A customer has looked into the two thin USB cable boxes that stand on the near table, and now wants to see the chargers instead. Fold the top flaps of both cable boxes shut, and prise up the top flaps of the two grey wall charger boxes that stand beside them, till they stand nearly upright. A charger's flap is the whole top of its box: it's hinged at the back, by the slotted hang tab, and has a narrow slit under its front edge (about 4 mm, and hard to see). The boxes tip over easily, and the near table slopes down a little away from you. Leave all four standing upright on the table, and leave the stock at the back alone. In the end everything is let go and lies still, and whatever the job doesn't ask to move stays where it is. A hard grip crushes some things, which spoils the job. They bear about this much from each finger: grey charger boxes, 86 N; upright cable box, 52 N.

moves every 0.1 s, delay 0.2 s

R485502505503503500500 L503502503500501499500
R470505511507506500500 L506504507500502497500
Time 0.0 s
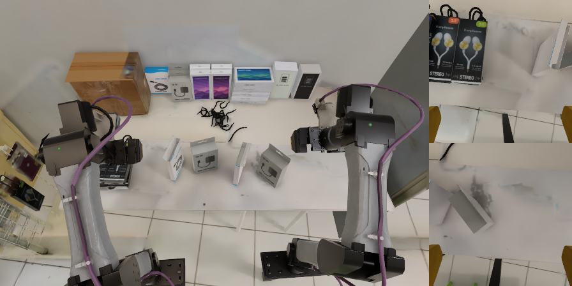C557 R565648352496589545600501507093 L427646341496587550600500508093

R451508512511506500494 L510507512499503496495
R445505510516507500494 L513511516499504494495
R444502508520508501493 L518513519499506492495
R445501509523510502500 L520513521499506491500
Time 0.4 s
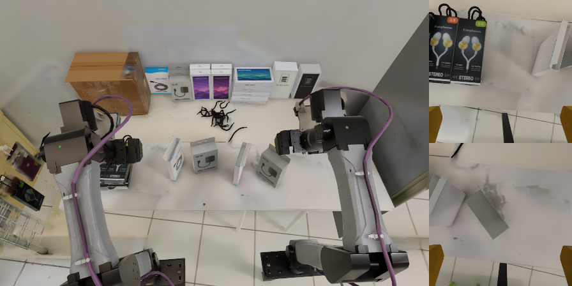C557 R551654353494589545599501512089 L428647342497587548600499508090

R445502510524511503495 L522513522499507490500
R444503510526511503500 L524514523499507490500
R444503509527511504495 L524515522499507490495
R444503508527512506500 L525515522499507490495
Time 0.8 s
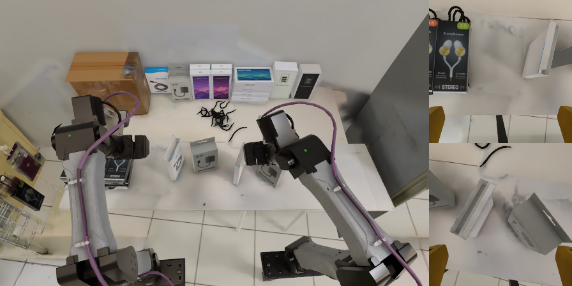C557 R529660351493582557599497516082 L432652348506589546600493502087

R444504508527513507494 L525515522499507490495
R443509507526513506500 L526516522498507489500
R442513505525512506495 L527517522498507489500
R443513504526512507500 L527517522498506489500
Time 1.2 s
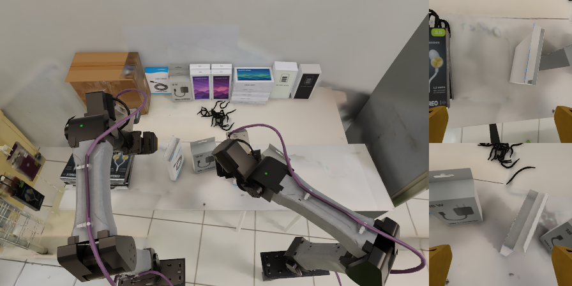C557 R508666349493569572599495515076 L438657354515589542599486495081

R444513503526512508495 L527517521498506489496
R444514502526512508500 L527516521498506489495
R445517501525512508495 L527517521497507490495
R444516502524511509500 L527517521497507490500
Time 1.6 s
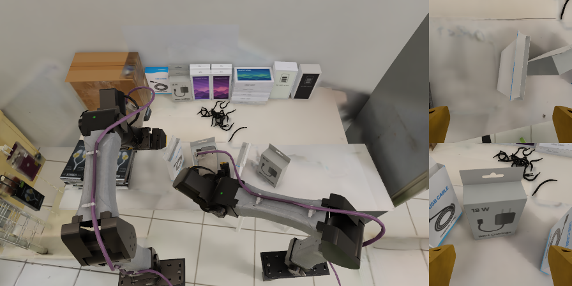C557 R487676347494554584599493512070 L444663361524589539597478490078

R442513505523511510495 L525516521497506490500
R441511508523510511500 L524512522497506491500
R446515509519509509495 L520509523498505492495
R453520507515507506500 L518506525499504493495
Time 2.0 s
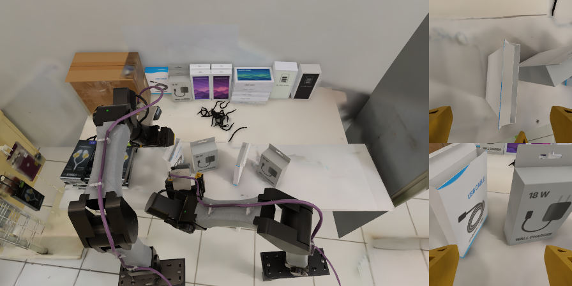C557 R468690345498539592599492506064 L450671366532589531595471486074

R472509505511506504500 L514500518500503494500
R488497504508505504500 L511495511501502495500
R498488502507504503500 L509492505501502496500
R499487503506504503500 L509492503501502496500
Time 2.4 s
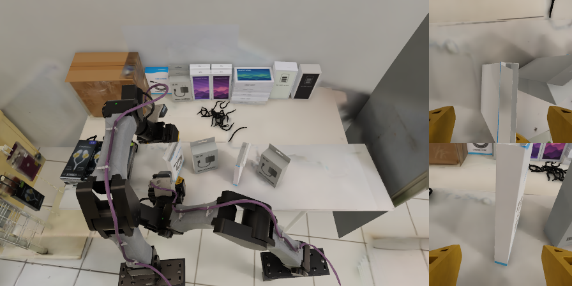C557 R454699347499530596600494502061 L453675372536589527593467484070

R500489502505504502500 L508493503501501497500
R500490502505503501500 L508494502501501497500
R500493501504503501500 L507496501500501497500
R501497500 L505498500
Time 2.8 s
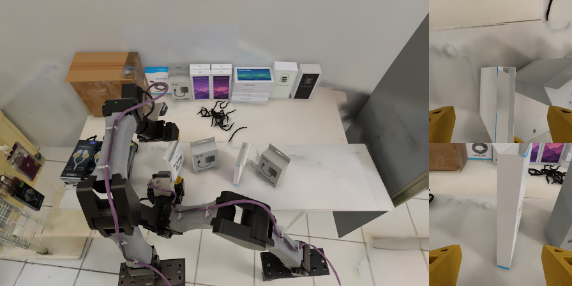C557 R453697347500527596600497501061 L453674373537588529593466483070

L502499500
R500503499
R501505499 L500501498
R500505499 L500501497
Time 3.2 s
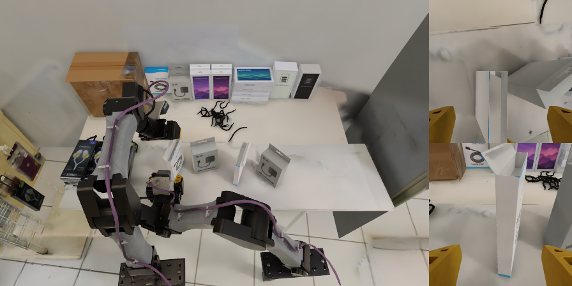C557 R453695348502523597600498498061 L455673374540587529592464482070

R500503500 L500501497
R501502500 L500501498
L500501498
hold
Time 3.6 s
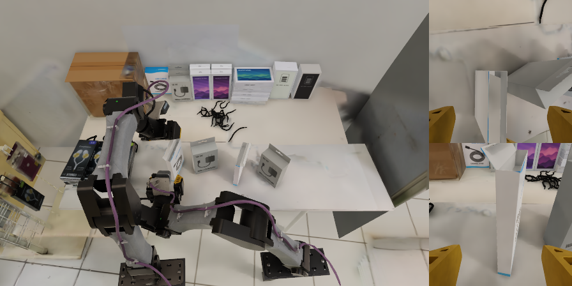C557 R453696347502523597600498498061 L455673374540587529592464482070

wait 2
R505503505500504497500 L500503501502501501500
R510505509500509495500 L500506503505501502500
R511507518501513496500 L502511502504501502500
R514509524502515496500 L504513501504501501500
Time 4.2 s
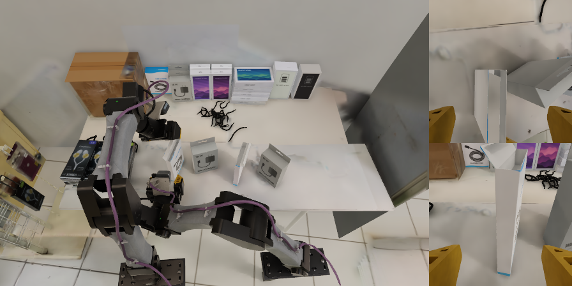C557 R453696348503524597600497497061 L455674373540587528591464482070

R518510528503515496500 L504506502505500501500
R518509528503514495500 L504503501506500502500
R514506521503511496500 L504498501506499502500
R510502515502508497500 L504495500506499502500
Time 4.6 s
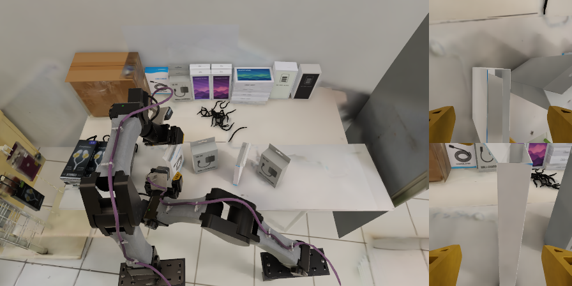C557 R453699354515523596599497485061 L457680372541588525591463482070

R508499509502505497500 L502491501507499502500
R508498506502503498500 L500490501507499502500
R508498505502502497500 L499490501506499502500
R507499505501502497500 L499490501506499502500
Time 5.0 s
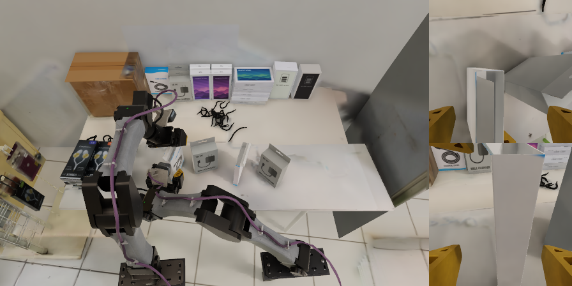C557 R454700357521522595598497479061 L459682372541588524591462482070

R507499505501502497495 L499491501506499502500
R507499505501502498495 L498491501506499502500
R506499505501502498490 L497491501506499503500
R505500503501501498490 L497490501506500503500
